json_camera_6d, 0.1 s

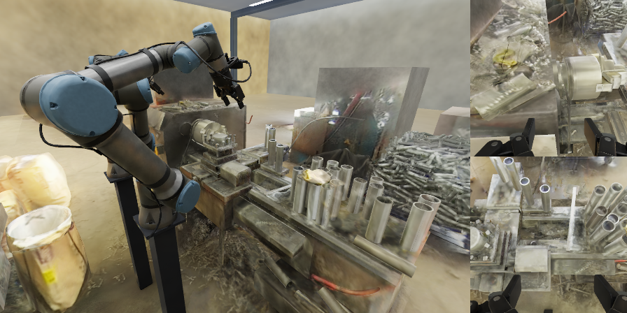R 0 -214 932, 37 69 63, 65 29 -70, 88. L -499 -427 1472, 56 52 65, 59 30 -75, 64. Camera 1496, 0 -93 -37
{"right": {"position": [0.000, -0.214, 0.932], "rotation": [0.662, -0.667, 0.340, 0.653, 0.291, -0.699], "gripper": 0.088}, "left": {"position": [-0.499, -0.427, 1.472], "rotation": [0.590, -0.796, 0.138, 0.586, 0.304, -0.751], "gripper": 0.064}}

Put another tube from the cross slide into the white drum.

{"right": {"position": [0.000, -0.214, 0.932], "rotation": [0.662, -0.667, 0.340, 0.653, 0.291, -0.699], "gripper": 0.088}, "left": {"position": [-0.450, -0.455, 1.457], "rotation": [0.632, -0.774, 0.039, 0.457, 0.331, -0.826], "gripper": 0.064}}
